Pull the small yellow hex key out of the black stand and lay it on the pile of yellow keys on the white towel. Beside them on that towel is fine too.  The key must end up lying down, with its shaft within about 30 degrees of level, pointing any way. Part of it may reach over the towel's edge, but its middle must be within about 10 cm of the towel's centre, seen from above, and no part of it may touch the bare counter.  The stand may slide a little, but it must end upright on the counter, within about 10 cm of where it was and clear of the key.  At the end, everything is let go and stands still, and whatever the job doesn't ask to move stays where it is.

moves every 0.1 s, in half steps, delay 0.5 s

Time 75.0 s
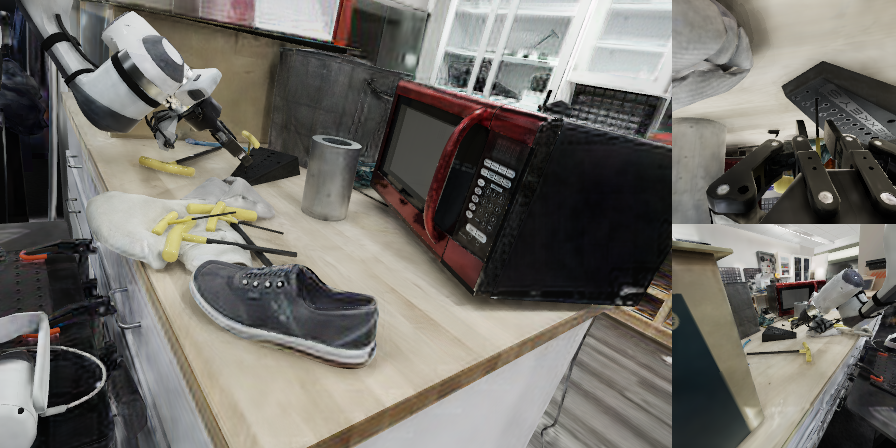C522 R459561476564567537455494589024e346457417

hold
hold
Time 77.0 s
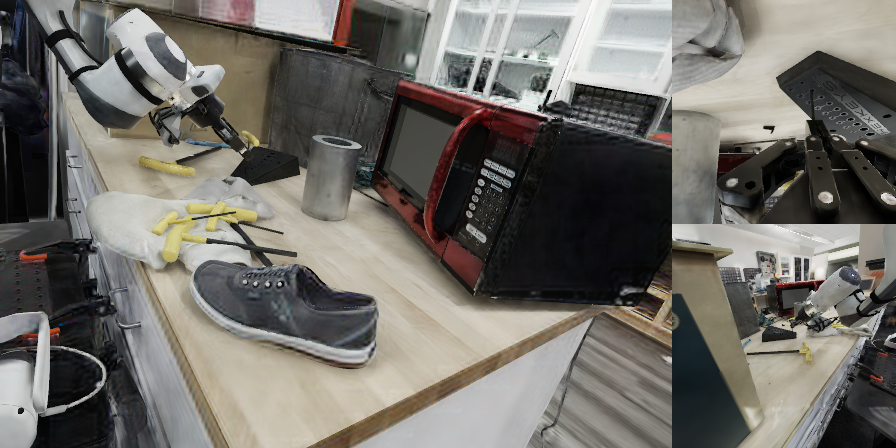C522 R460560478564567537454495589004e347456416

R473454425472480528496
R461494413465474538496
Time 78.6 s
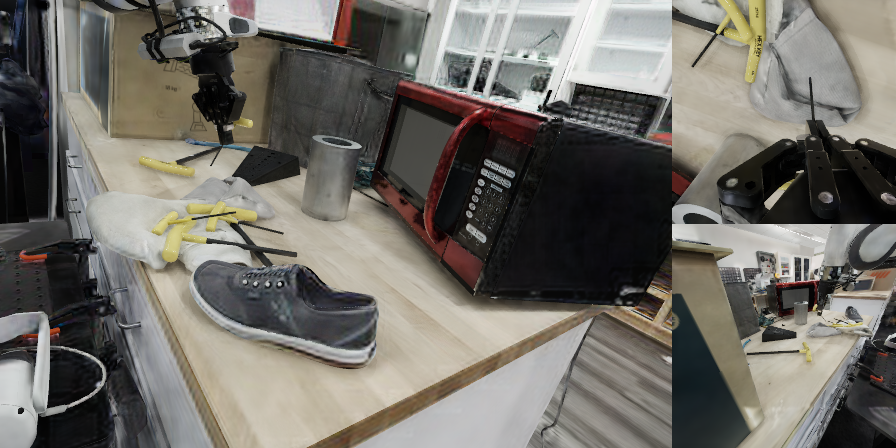C522 R454545438524597499422520559004e367429360

R491488425468476519496
R495496426466476519496
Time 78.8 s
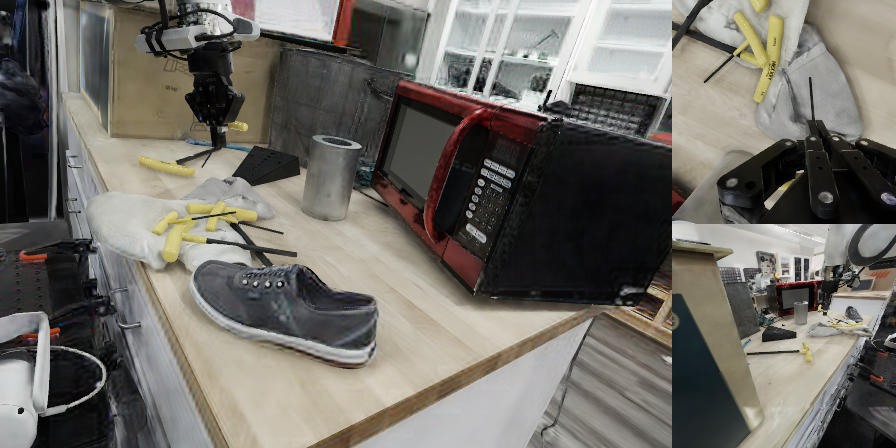C522 R453545431518598491416520551004e367429359

R497502426466476519496
R499508427466476517496
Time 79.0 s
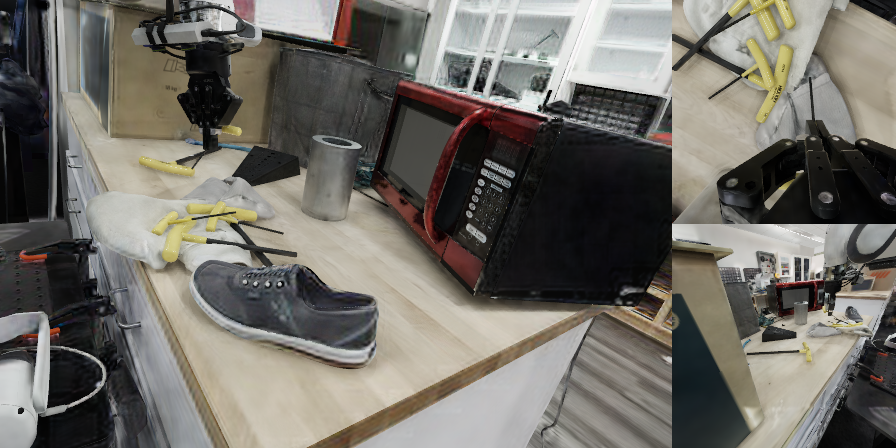C522 R450545424512598482412519543004e367429359

R501512427464478517496
R502518429464478517496
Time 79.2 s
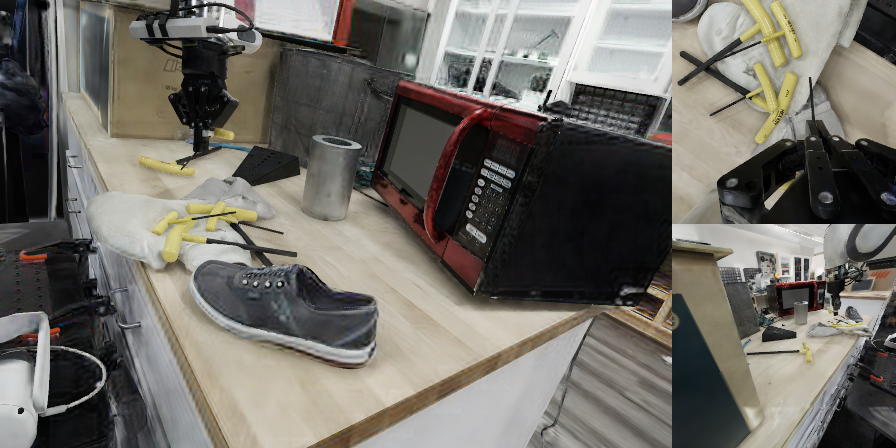C522 R449545419508597476409517537004e367429358

R504522435466478517496
R508516458477484511496
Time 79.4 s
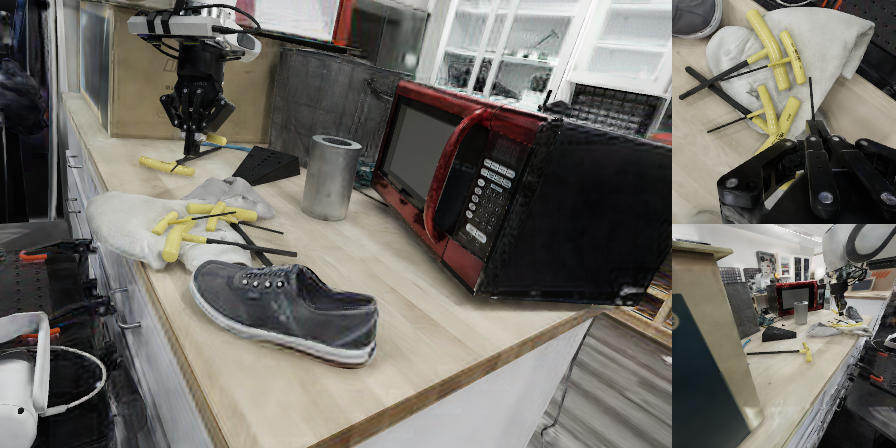C522 R447546412504594467406515529004e368429359

R510522470485488506496
R509524480490492503496
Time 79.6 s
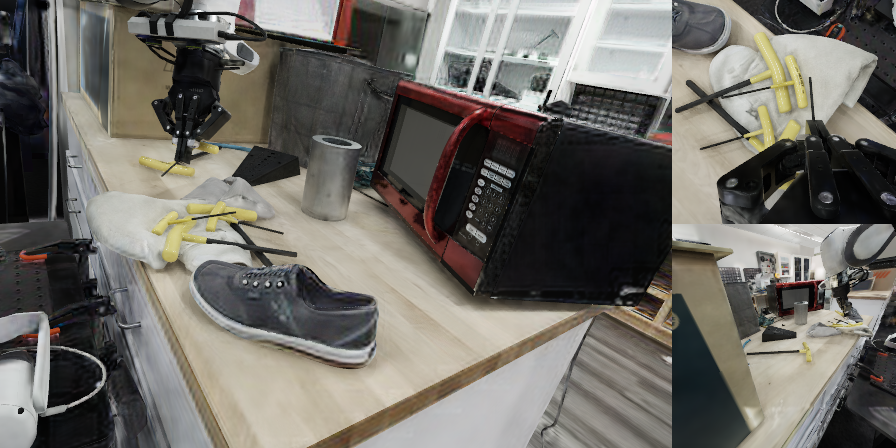C522 R445548404501589455403510520004e370429361

R509524482492494501496
R508522485494496501496
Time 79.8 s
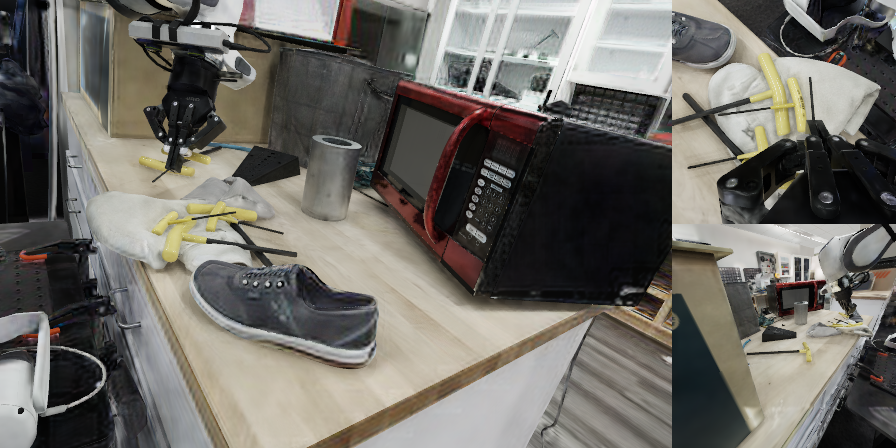C522 R444550398499584446401506512004e373429363

R508520487496496499496
R507514491
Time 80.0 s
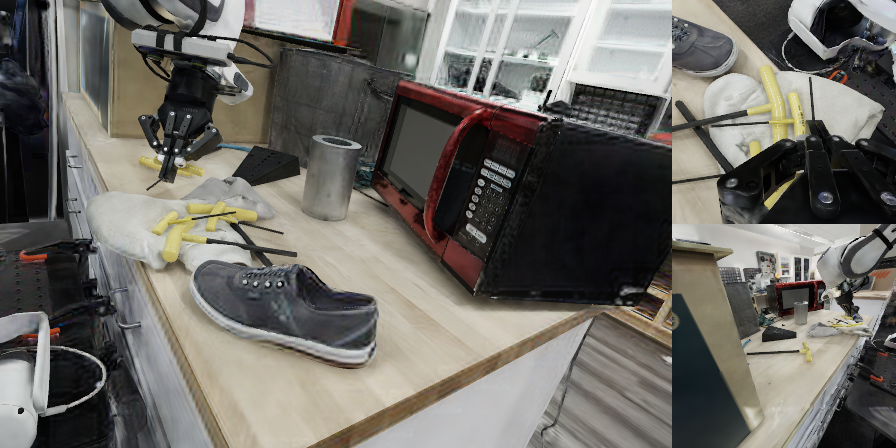C522 R444552394497580440400503508004e376429365

R508512497
R509512503505498493496
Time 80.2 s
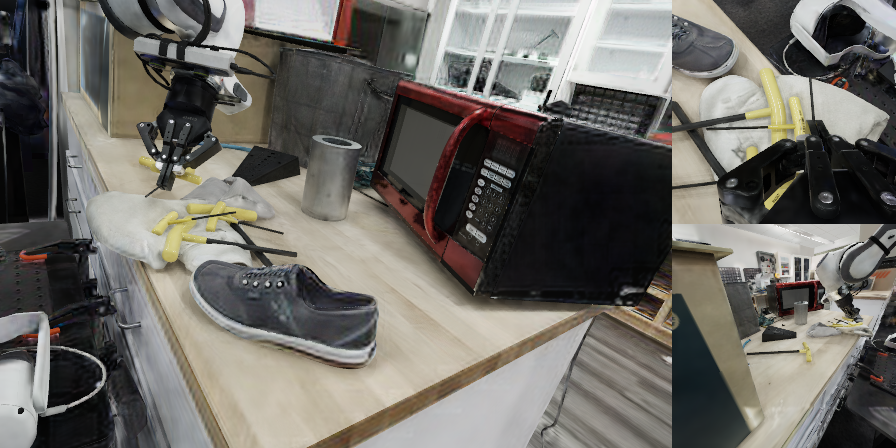C522 R444555392497577437400500505004e379429367

R511514506507500493496
R511516508507500491496
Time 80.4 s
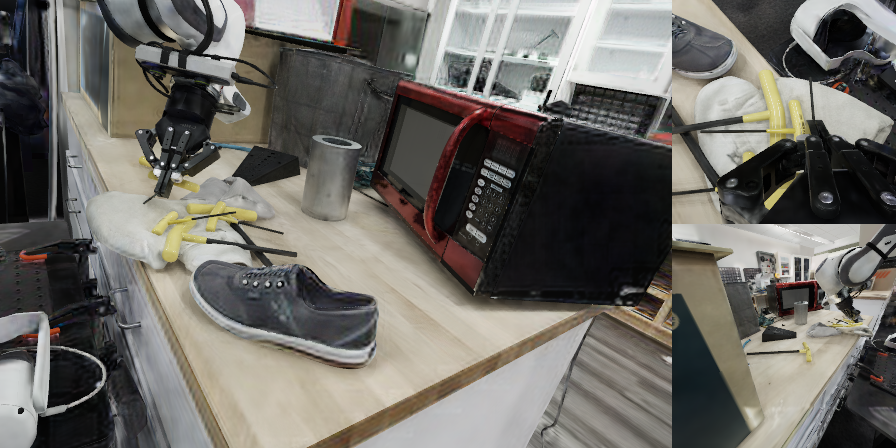C522 R444557390496575434400498504004e381429369

R513516508509500491496
R513512508509500491496
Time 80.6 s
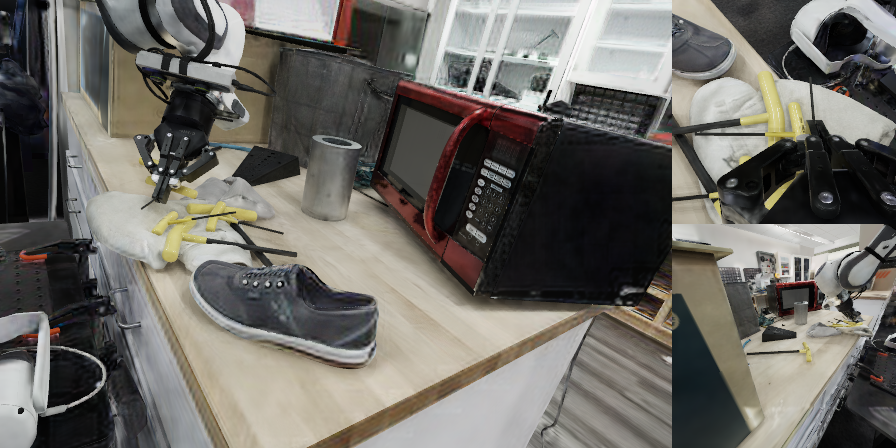C522 R444558389496574433400497503004e382429370

R512506510508502489496
R512504510508502489496
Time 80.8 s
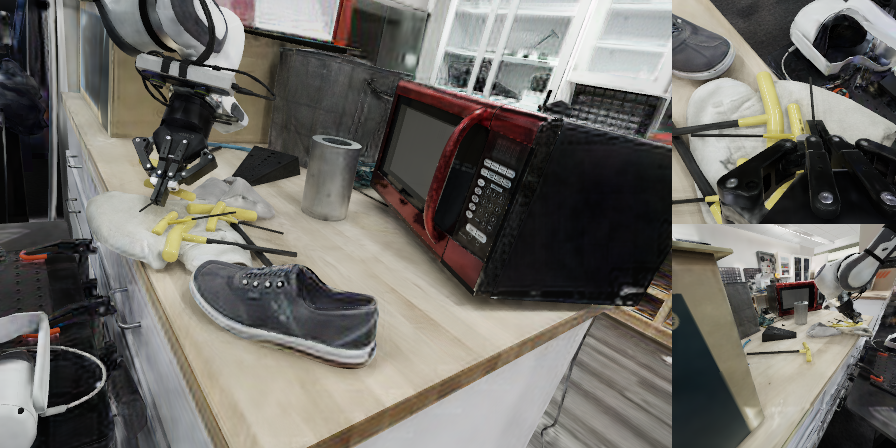C522 R443559388495573432400496503004e383430371

R512502510508502489496
R512500510508502489496
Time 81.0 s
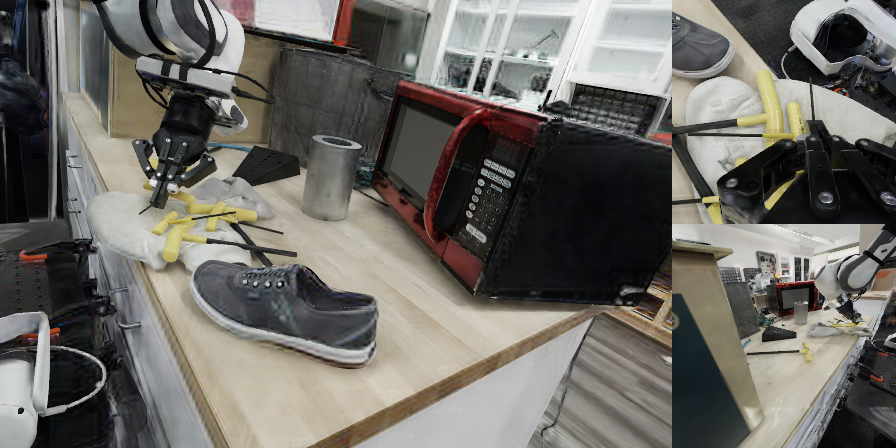C522 R443560388495573432400496502004e384430371

R509500507507502491496
R505496503505502493496
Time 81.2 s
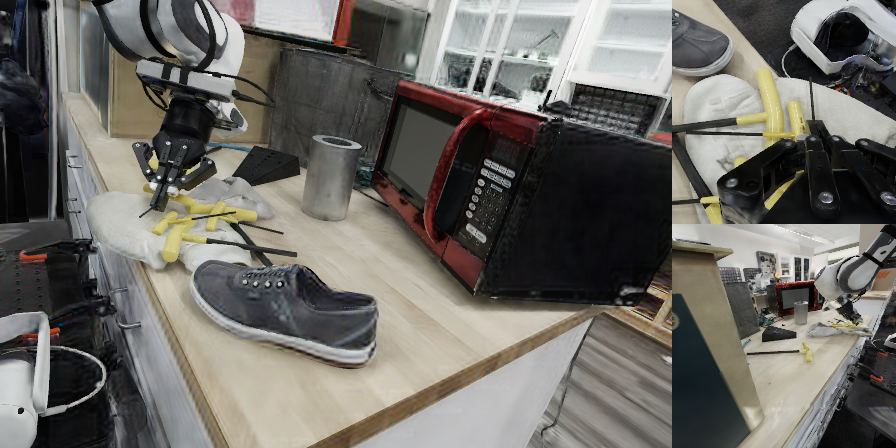C522 R443561388495573432400495502004e384430372

R502494500503502495496
R500494498
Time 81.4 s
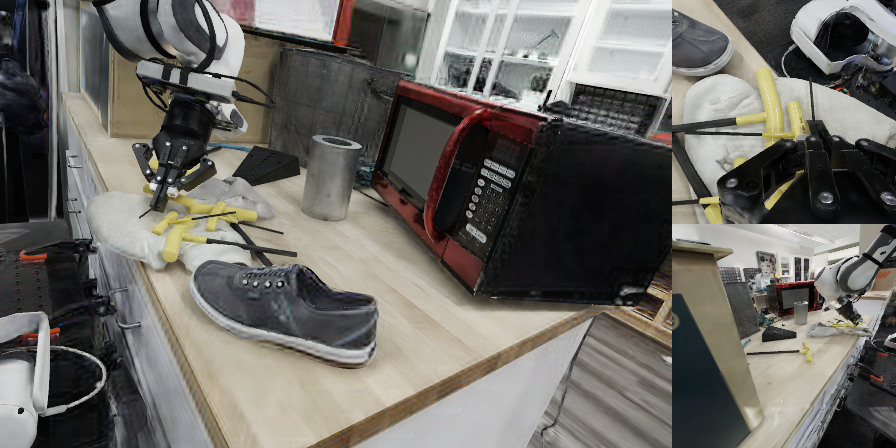C522 R443561388495573432400495502004e385430372

R500494498
R498496498
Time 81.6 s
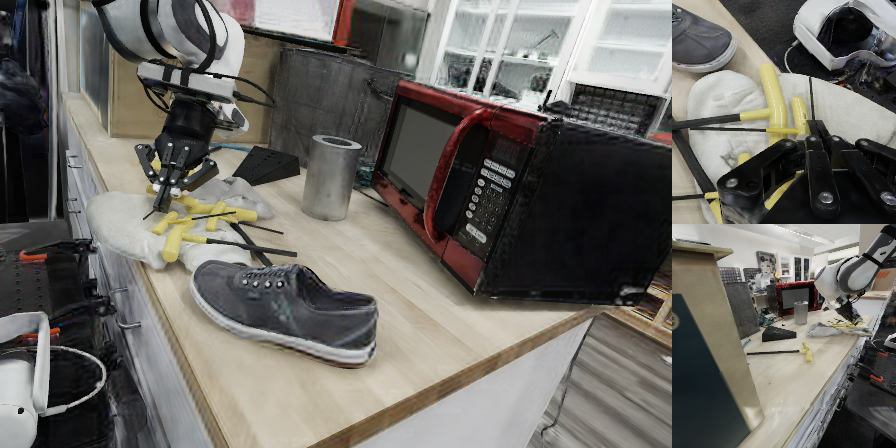C522 R444562389497574433400497502004e385430372

hold
hold
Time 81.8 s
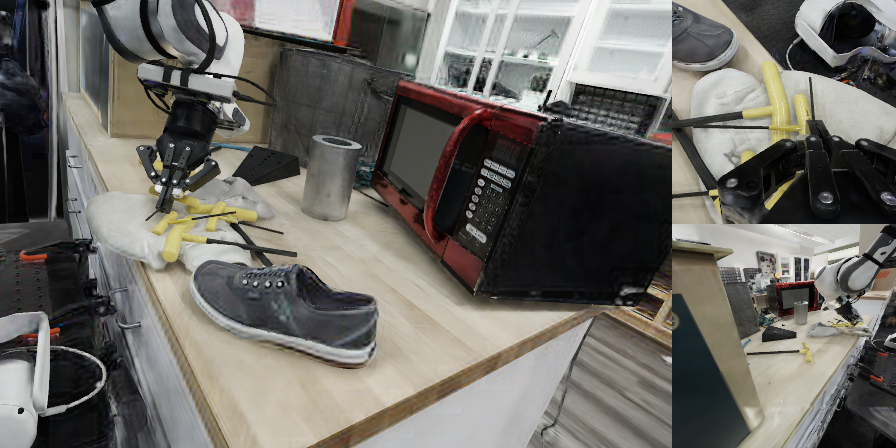C522 R445562390497575434400498502004e384430372

hold
hold
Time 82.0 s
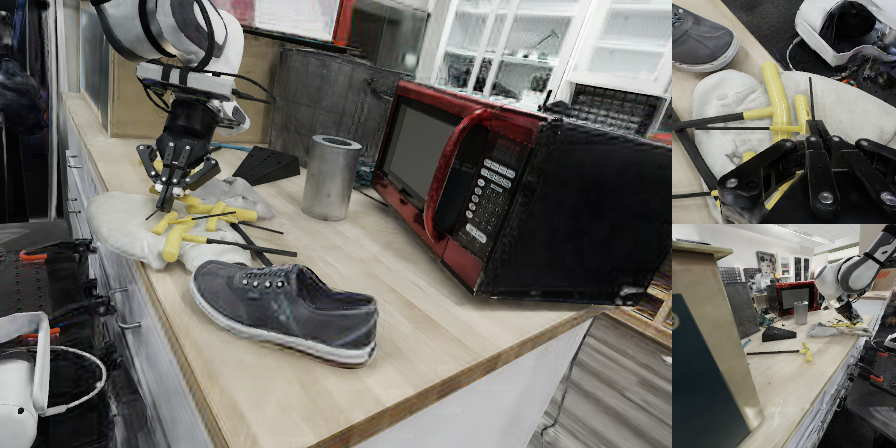C522 R445562389498575434400499503004e384430371

hold
R500500502500500500514
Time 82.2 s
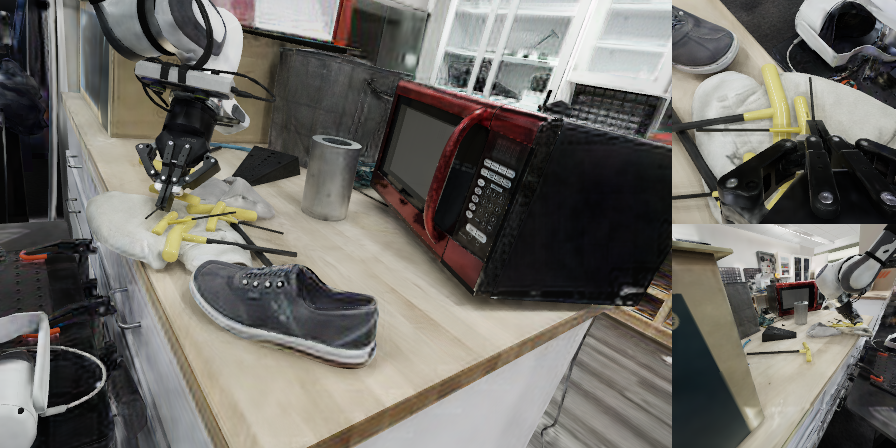C522 R445561389498575434400500503004e383430371

R500500502500500500514
R500498502500500500517
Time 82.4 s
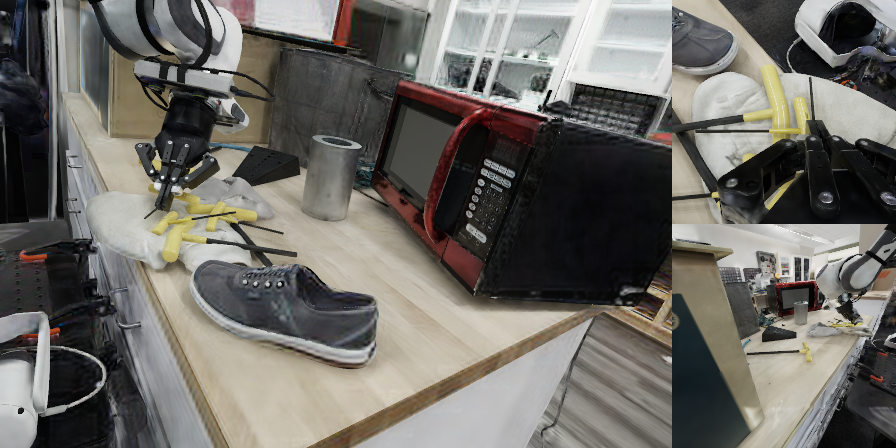C522 R445561389498576434400500503004e383430370

R500496502500500500507
R501486504500500500525
R501474508500500500521
